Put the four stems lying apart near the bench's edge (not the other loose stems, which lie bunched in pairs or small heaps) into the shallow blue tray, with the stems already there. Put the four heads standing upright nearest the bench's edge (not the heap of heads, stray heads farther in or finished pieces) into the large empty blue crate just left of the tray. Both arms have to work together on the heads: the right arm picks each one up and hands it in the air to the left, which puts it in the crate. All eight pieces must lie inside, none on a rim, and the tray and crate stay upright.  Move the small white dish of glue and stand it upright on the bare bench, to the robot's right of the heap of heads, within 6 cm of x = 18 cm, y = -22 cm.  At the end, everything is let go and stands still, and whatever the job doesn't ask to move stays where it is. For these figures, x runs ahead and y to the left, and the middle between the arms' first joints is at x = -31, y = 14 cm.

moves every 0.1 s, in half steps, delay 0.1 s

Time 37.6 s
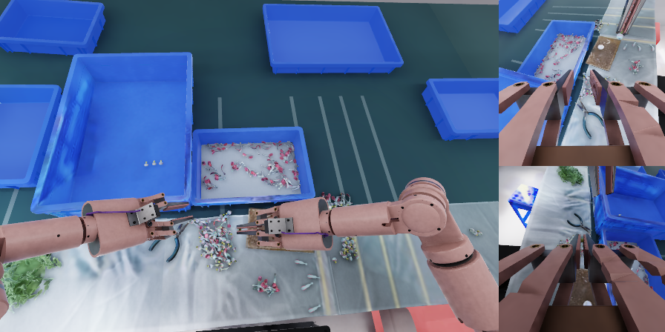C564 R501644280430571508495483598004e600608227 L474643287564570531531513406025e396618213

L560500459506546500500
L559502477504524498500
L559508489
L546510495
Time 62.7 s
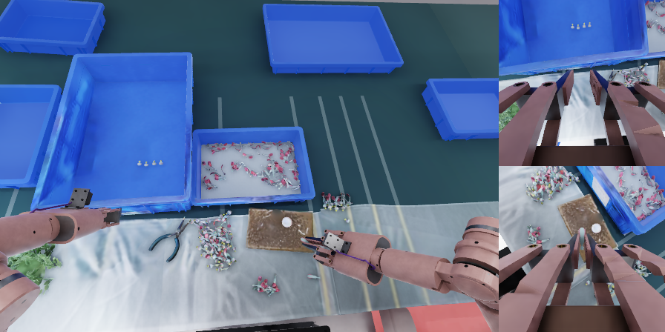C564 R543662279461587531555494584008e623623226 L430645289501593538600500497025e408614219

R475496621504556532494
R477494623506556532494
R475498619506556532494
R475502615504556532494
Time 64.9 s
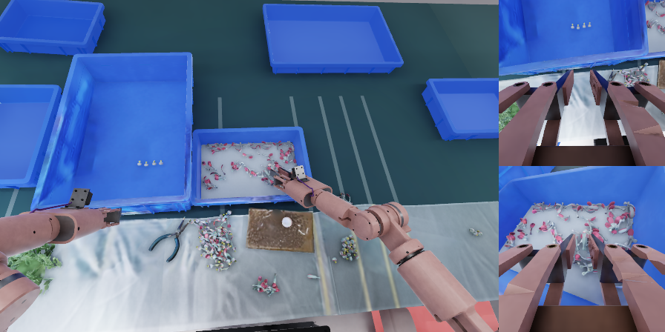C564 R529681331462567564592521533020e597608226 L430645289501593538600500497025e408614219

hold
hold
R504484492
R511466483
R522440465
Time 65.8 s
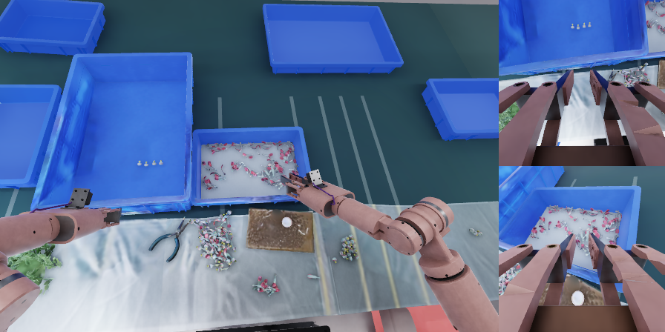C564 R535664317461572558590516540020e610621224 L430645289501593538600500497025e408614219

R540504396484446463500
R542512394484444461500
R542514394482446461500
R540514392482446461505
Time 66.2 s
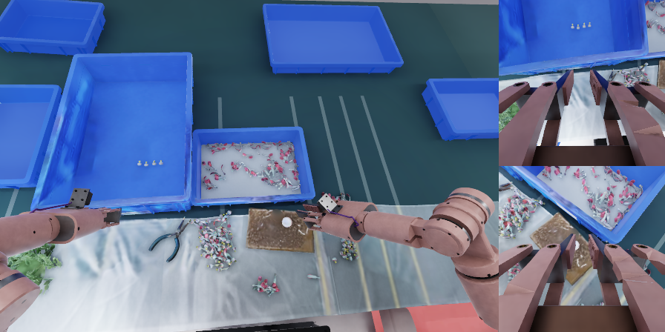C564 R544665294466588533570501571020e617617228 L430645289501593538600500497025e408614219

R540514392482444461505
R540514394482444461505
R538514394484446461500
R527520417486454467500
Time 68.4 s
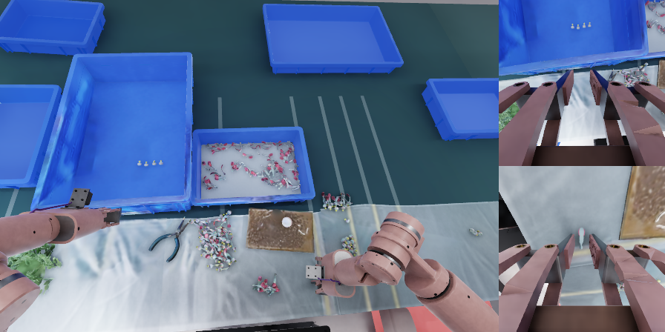C564 R553687257500600501512499599022e609614227 L430645289501593538600500497025e408614219

R498504500500500500478
R500502500500500500478
R500500500500500500489
R500500500500500500493
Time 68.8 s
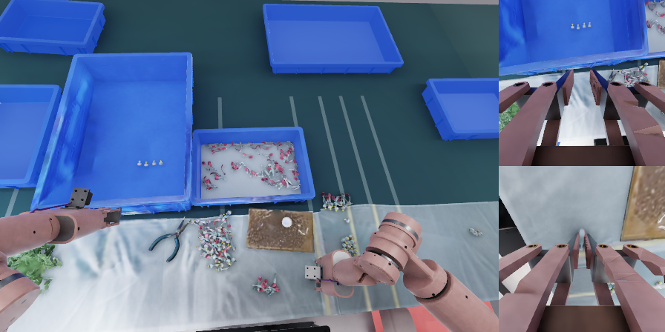C564 R553688257500600500512500599008e608615227 L430645289501593538600500497025e408614219

R500500500500500500493
R500500500500500500493
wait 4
R500482502502504502493
R500464504504510506493
R497434512507516514493
R497412518509522521493
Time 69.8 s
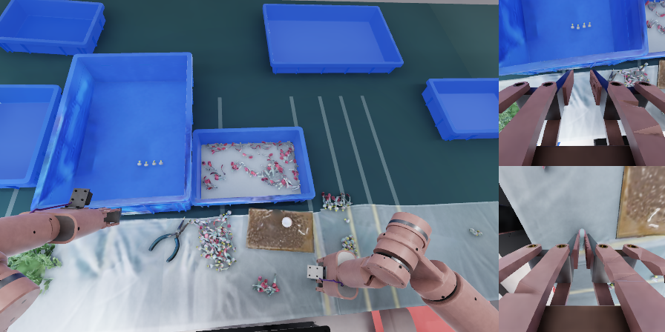C564 R552682257497600502517498599008e611615227 L430645289501593538600500497025e408614219

R487412549512532529493
R480420575516542535493
R472448599518544537493
R465476614518544537493
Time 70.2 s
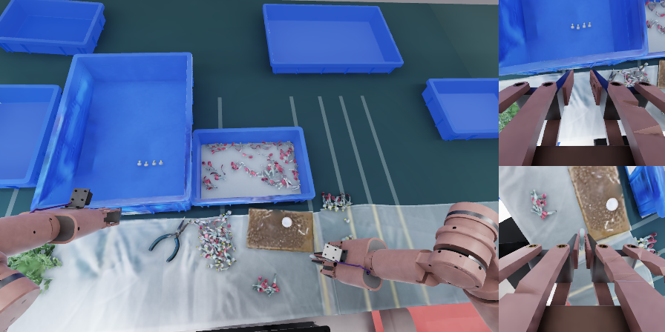C564 R548665269476596516543495590008e618615229 L430645289501593538600500497025e408614219

R465488616516544535493
R463492616516542535493
R463492616516542535493
R463492614514542535493
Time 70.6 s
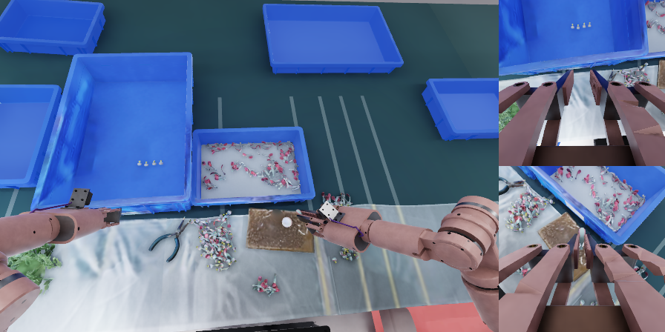C564 R540661295461583540571500571008e619620227 L430645289501593538600500497025e408614219

R464498610514544537493
R464504606516544539494e450526465
R465530584509526523494e447504479
R466554564502510508494
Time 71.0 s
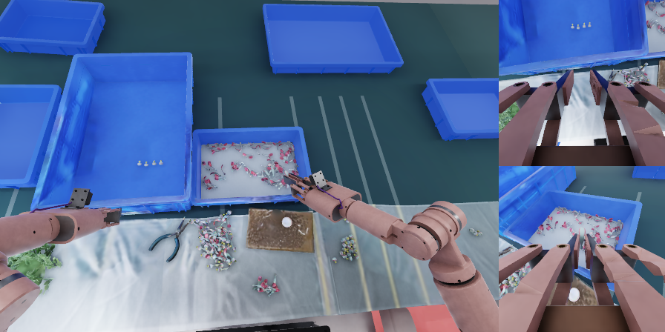C564 R533662319456566561587514547008e611624222 L430645289501593538600500497025e408614219

R473554547
R480558531
R485548521
R489536513
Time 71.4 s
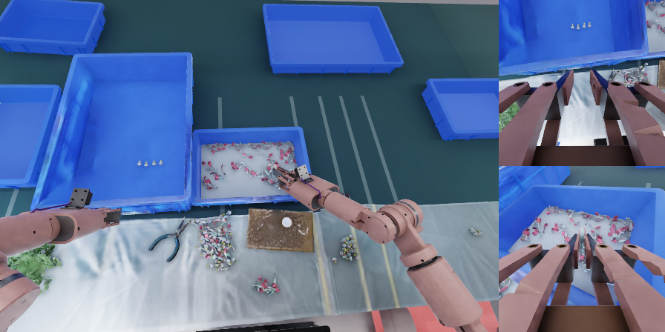C564 R528674329457565563588515545008e603617223 L430645289501593538600500497025e408614219

R491528512
R493524510
R496512504
R496502498
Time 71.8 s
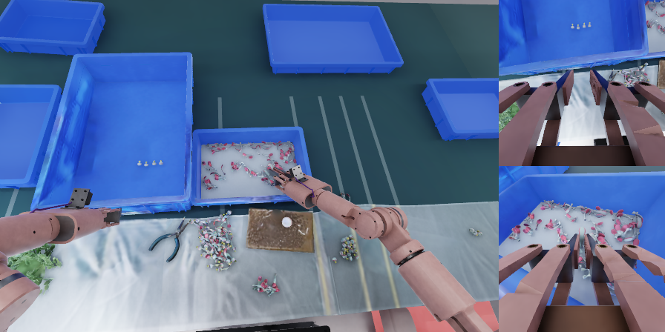C564 R527680331457565563588515545008e598610226 L430645289501593538600500497025e408614219

hold
hold
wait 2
R500500500500500500514
R500500500500500500514
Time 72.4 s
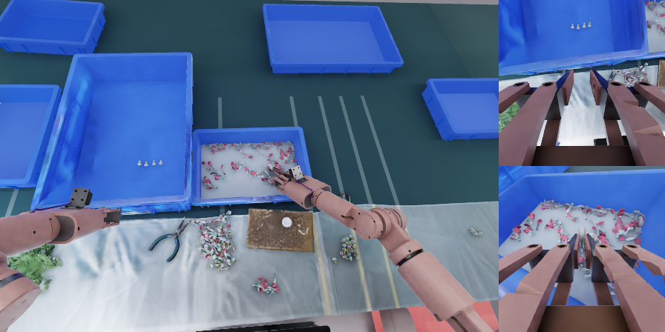C564 R527680331457565563588516545008e598609226 L430645289501593538600500497025e408614219

R500500500500500500512
hold
hold
hold
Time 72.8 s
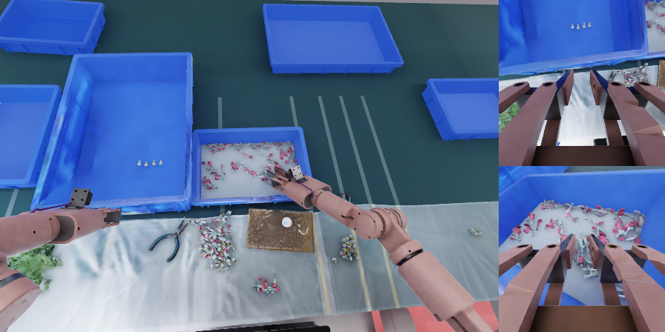C564 R527680331457565563588516545020e598610226 L430645289501593538600500497025e408614219

hold
R504484492
R511466485
R522442469
R527422455
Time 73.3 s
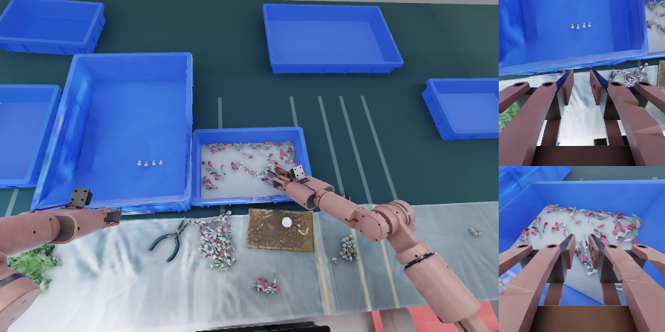C564 R527674328456565562588517544020e603615225 L430645289501593538600500497025e408614219

R534438430489496485508
R539462410476494473508
R536490402464494462517
R534518394457492455513
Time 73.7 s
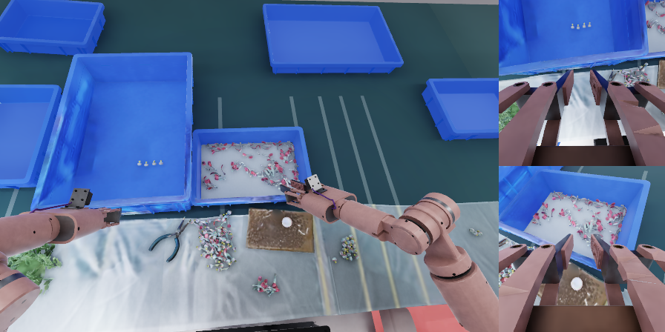C564 R535665311466579551589510544029e609617226 L430645289501593538600500497025e408614219

R519528415464492464515
R507532442472494472508
R498542464485498485505
R489546479
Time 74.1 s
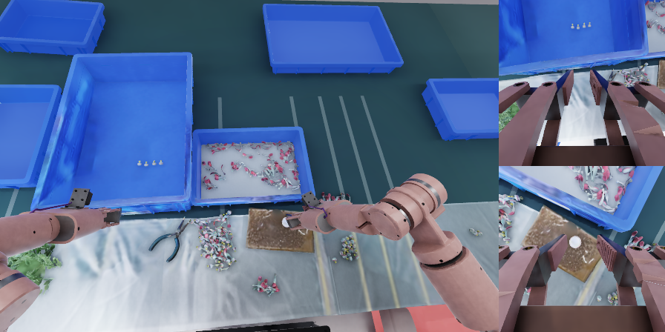C564 R540671296485595529588499547045e599604228 L430645289501593538600500497025e408614219

R493546488
R494534496
R496516498
hold
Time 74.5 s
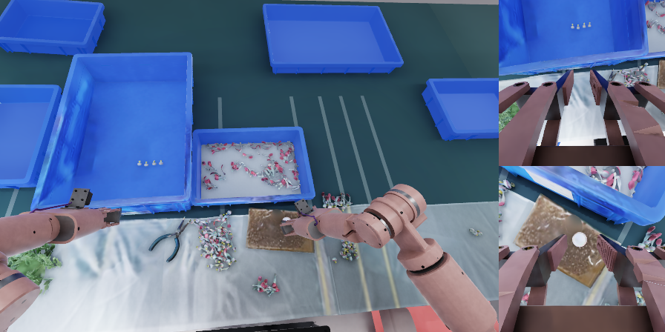C564 R538679294486595528588499547045e597605226 L430645289501593538600500497025e408614219

hold
hold
R496512502
R492524504
R492526504
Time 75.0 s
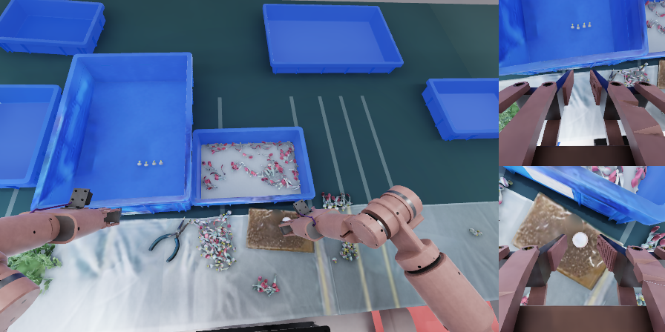C564 R538681294486595528588499547046e596605226 L430645289501593538600500497025e408614219

R494524504
R496520502500500500495
R496516502500500500495
R498510502
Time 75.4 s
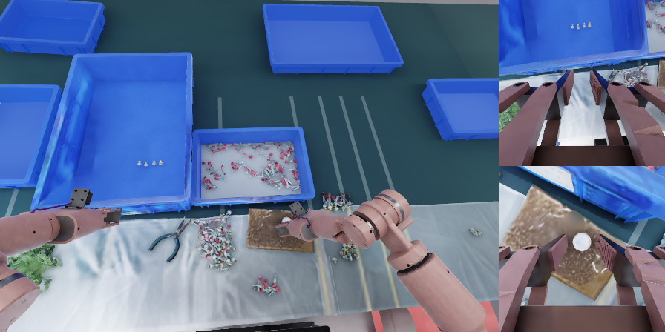C564 R537686295486595528588499547043e594603225 L430645289501593538600500497025e408614219

R500506502
R500502502500500500479
R500502500498500500480
R500500500500500500487
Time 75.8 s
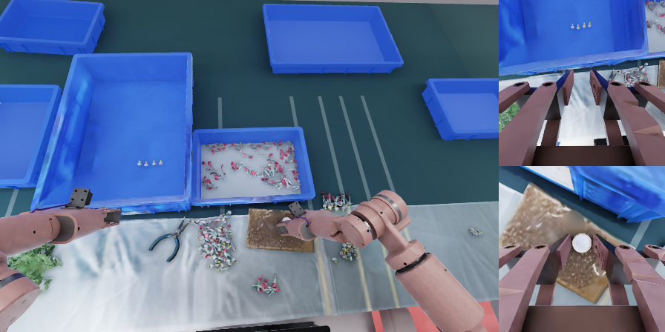C564 R537688295486595528588499547031e593602225 L430645289501593538600500497025e408614219

R500498500500500500493
R500502500500500500493
R500500500500500500493
hold
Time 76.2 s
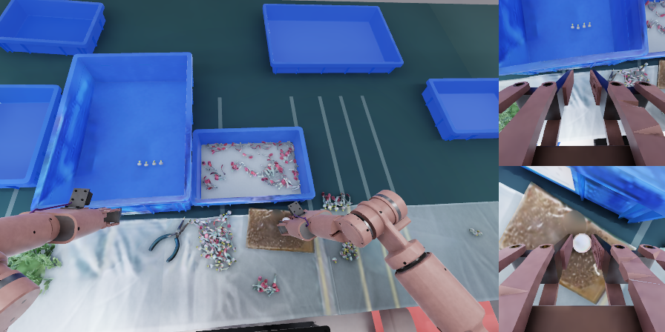C564 R536688295486595527588499547028e593602225 L430645289501593538600500497025e408614219

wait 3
R502482494
R505464490
R519448487
R529438482500504500490
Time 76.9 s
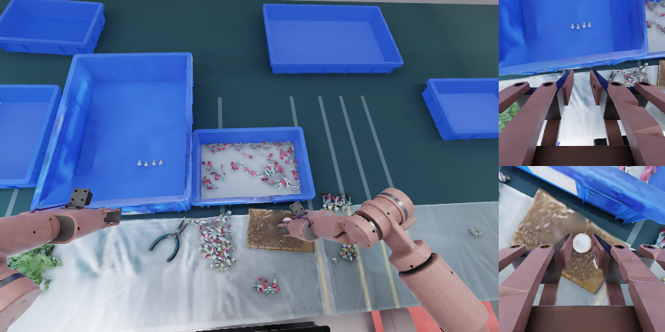C564 R537682293486595527588499547028e596605226 L430645289501593538600500497025e408614219

R563454486502506500490
R589470489502506500490
R609492490500508498490
R613500493500508500490
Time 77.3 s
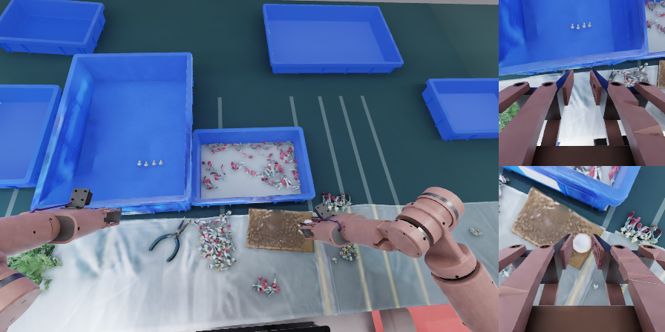C564 R551673289487595528590499543028e610614228 L430645289501593538600500497025e408614219

R617502493500506500490
R619502491500506498490
R619502491500508498490
R617502493500508500490
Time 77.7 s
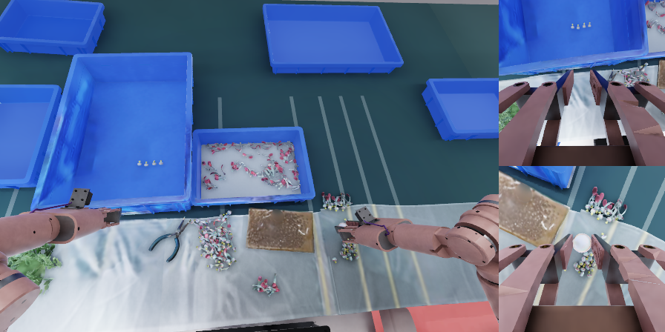C564 R575673287489595529592499539028e629621227 L430645289501593538600500497025e408614219

R617502493500508500490
R619502491500508500490e584520475
R609510492500508498490e574520470
R597518494500508498490
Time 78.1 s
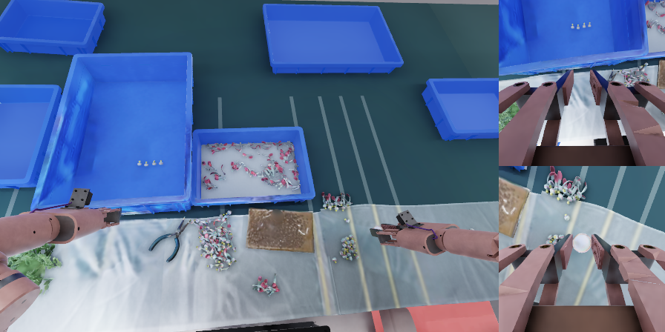C564 R599673285490595529594500534028e647626223 L430645289501593538600500497025e408614219

R562536494
R536550496
R516544497
R506534498
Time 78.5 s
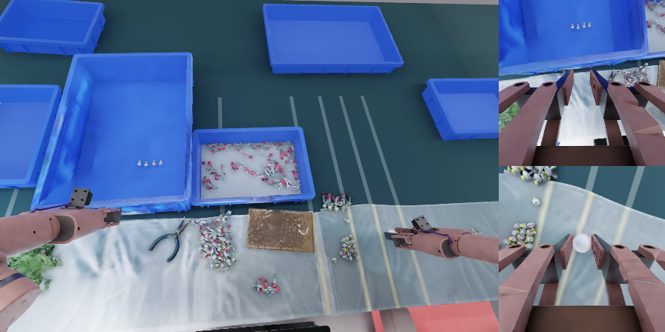C564 R610681284491595529595499531028e656629217 L430645289501593538600500497025e408614219

R500518498
R500506498
hold
hold
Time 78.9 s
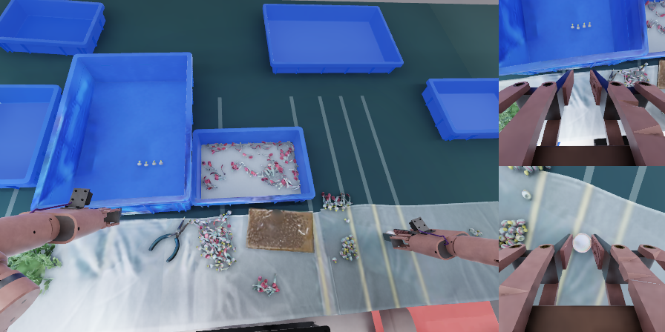C564 R611684284491595529595499531028e657630216 L430645289501593538600500497025e408614219

R500508500
R500516500
R500518498
R500514500
R500508500
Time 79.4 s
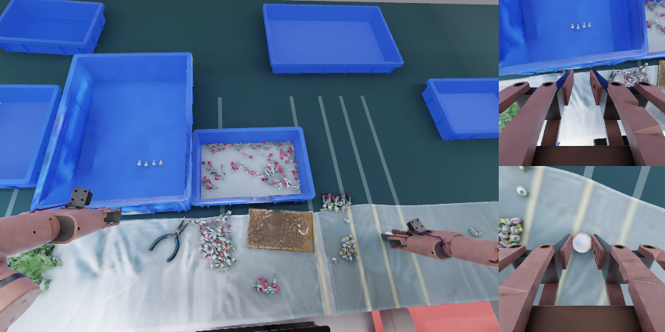C564 R611687284491595530595499531028e657631215 L430645289501593538600500497025e408614219

R500506500
R500504500500500500517
R500500498500500500517
R500500500500500500514
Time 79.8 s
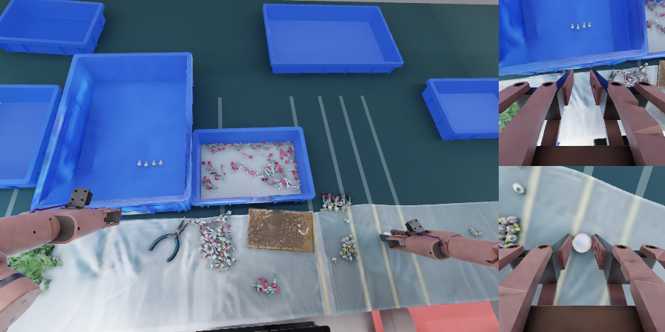C564 R611688284491595529595499531036e657632214 L430645289501593538600500497025e408614219

hold
hold
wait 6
R502482498
R502464498
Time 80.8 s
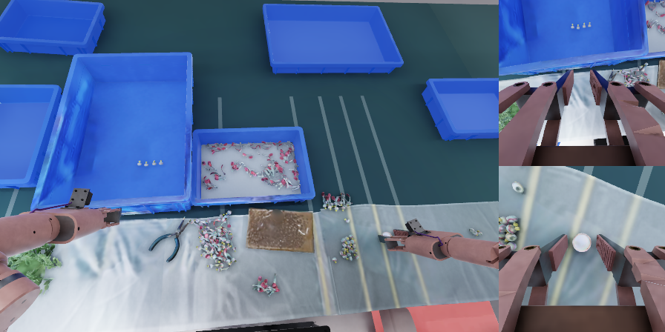C564 R611687284491595529595499531044e657631215 L430645289501593538600500497025e408614219

R513440491
R525422479
R546418465
R561422451
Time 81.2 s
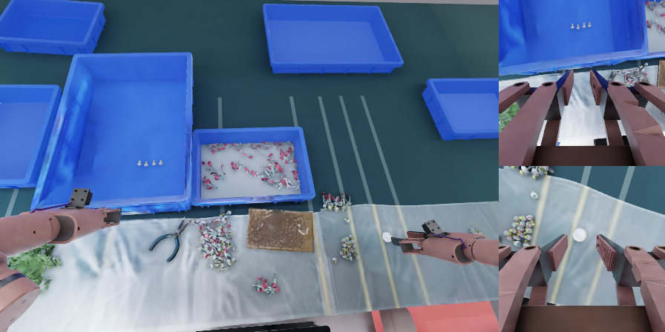C564 R615674280491595529595500531044e661627217 L430645289501593538600500497025e408614219

R559440453
R548452463
R531470478
R517482489
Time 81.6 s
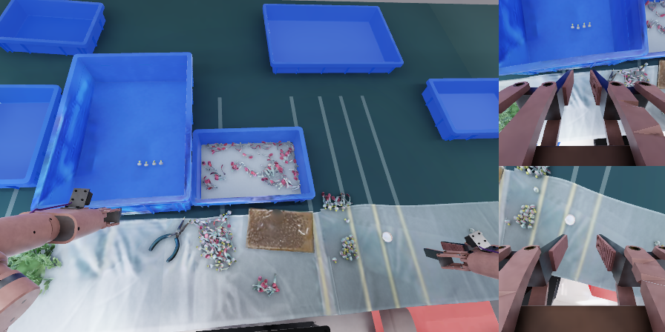C564 R625662271491595529595499531044e671622216 L430645289501593538600500497025e408614219

R506492494
hold
hold
hold
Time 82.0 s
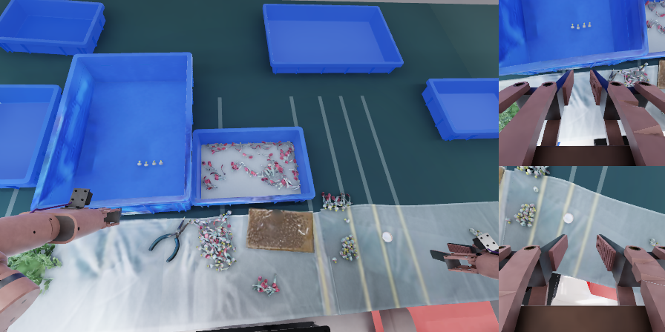C564 R626660270491595529595499531044e672621216 L430645289501593538600500497025e408614219

hold
hold
hold
hold
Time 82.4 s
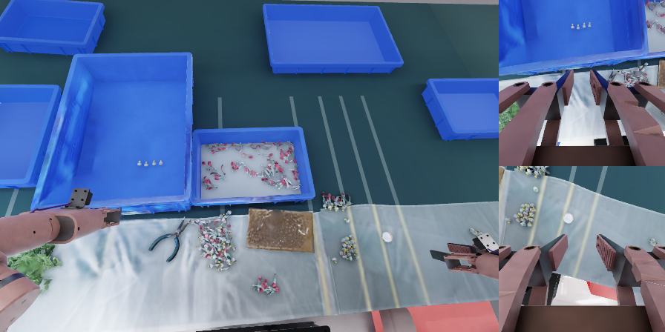C564 R626660270491595529595499531044e672621216 L430645289501593538600500497025e408614219

hold
hold
hold
hold
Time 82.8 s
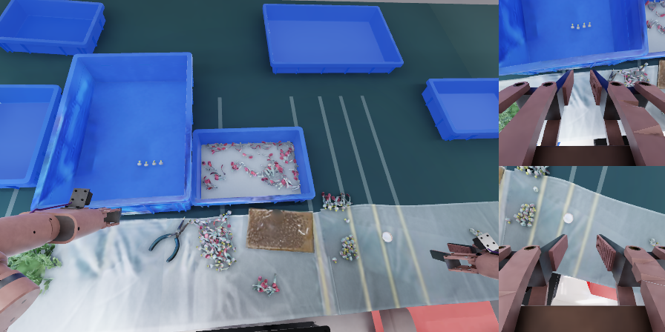C564 R626660270491595529595499531044e672621216 L430645289501593538600500497025e408614219

hold
hold
hold
hold
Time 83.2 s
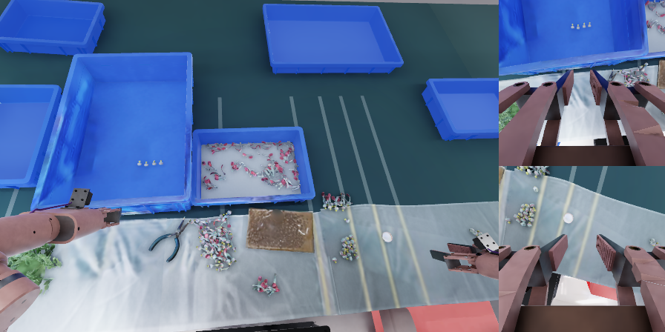C564 R626660270491595529595499531044e672621216 L430645289501593538600500497025e408614219

done
